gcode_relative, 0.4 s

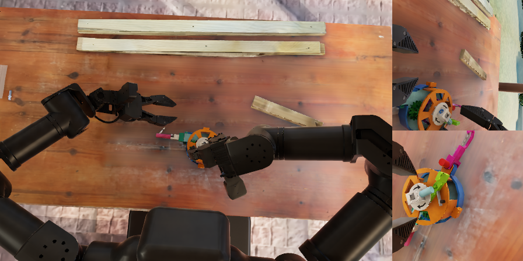R 327 -39 117, 31 16 -94, -46 89 0, 68. L 434 78 100, 12 -83 -55, -99 -14 0, 41. Camera 141 -22 1122, 22 2 -97, 7 -100 0

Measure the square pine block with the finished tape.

T1 G91 G1 X2.4 Y1.7 Z-8.6 A0.0 B0.0 C0.0 S69.1
T2 G91 G1 X0.0 Y0.0 Z0.0 A0.0 B0.0 C0.0 S40.4
